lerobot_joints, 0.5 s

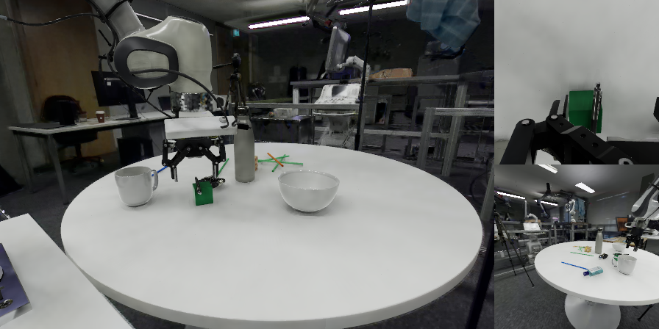R joints 12 2 -26 -150 23 151 -90, 430 -93 95, 8 15 -99, -82 57 2, 88. Camera 61 -571 304, 73 62 -28, 64 -77 -2
{"j1.pos": 11.8, "j2.pos": 1.7, "j3.pos": -26.0, "j4.pos": -149.8, "j5.pos": 23.1, "j6.pos": 151.4, "j7.pos": -89.7, "grip.pos": 100}

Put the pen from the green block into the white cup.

{"j1.pos": 11.9, "j2.pos": 2.2, "j3.pos": -26.0, "j4.pos": -149.2, "j5.pos": 24.4, "j6.pos": 152.0, "j7.pos": -91.1, "grip.pos": 100}
